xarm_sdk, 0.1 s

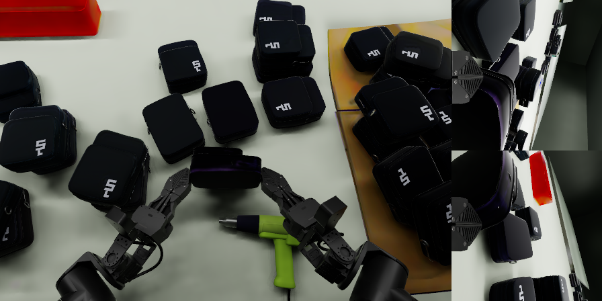R 383 -46 104, 79 54 -29, 48 -84 -26, 0. L 375 154 104, 88 -45 -16, -40 -88 25, 0. Camera 160 47 779, 39 1 -92, 3 -100 0
right.set_servo_cartesian([383.4, -46.4, 103.6, -138.4, -67.3, -9.4])
right.set_gripper_position(0)
left.set_servo_cartesian([375.5, 154.2, 104.2, 121.7, -72.7, 32.5])
left.set_gripper_position(0)

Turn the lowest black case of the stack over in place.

right.set_servo_cartesian([380.5, -39.4, 136.6, -136.0, -67.3, -10.5])
left.set_servo_cartesian([370.9, 144.1, 137.2, 119.5, -72.8, 33.1])
